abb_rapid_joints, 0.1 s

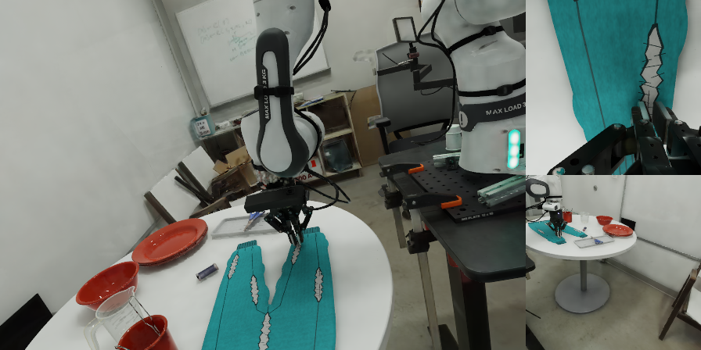R joints 15 35 -10 -136 29 170 79, 467 -2 29, -1 0 -100, 98 -18 -1, 12. Camera 346 679 439, 21 -93 -30, -95 -11 -30
MoveAbsJ [15.4,35.2,-10.4,-136.5,28.8,169.7,78.9], vmax, fine, tool0;
g_MoveTo 11.5;

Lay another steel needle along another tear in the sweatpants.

MoveAbsJ [15.7,32.3,-11.3,-138.1,26.7,169.0,74.0], vmax, fine, tool0;
g_MoveTo 15.9;
